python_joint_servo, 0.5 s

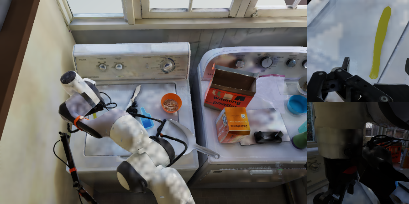R joints 43 54 17 -57 -20 108 27, 486 604 89, 6 -7 -100, -55 83 -9, 85. Camera 16 155 1239, 46 11 -88, 24 -97 0
arm.servo_j([0.757, 0.946, 0.295, -0.992, -0.357, 1.892, 0.464])
arm.gripper.move(0.085)

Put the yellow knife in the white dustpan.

arm.servo_j([0.759, 0.994, 0.315, -0.910, -0.323, 1.843, 0.444])
